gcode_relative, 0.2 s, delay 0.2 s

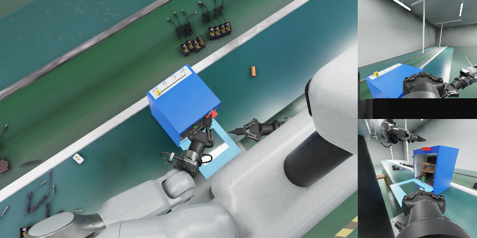R 190 -100 94, 54 79 -30, 83 -56 1, 0. L 259 -26 289, 49 -83 -26, -86 -51 1, 0. Camera 89 247 1242, 22 -18 -96, -58 -81 1

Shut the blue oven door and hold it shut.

T1 G91 G1 X-11.9 Y-3.9 Z-19.1 A0.0 B-0.2 C0.2 S0.0
